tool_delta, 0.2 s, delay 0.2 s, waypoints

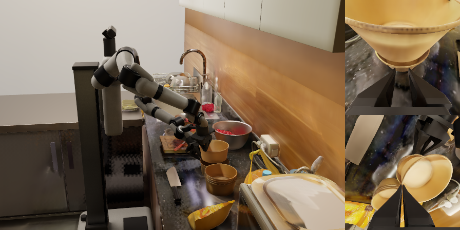R 150 699 1456, 16 97 17, 65 -23 73, 2. L 159 803 1563, 50 50 -71, -82 0 -58, 30. Camera 846, 0 34 94, 100 0 0

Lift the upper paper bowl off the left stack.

R501502498501501499499 L499500499501500500499
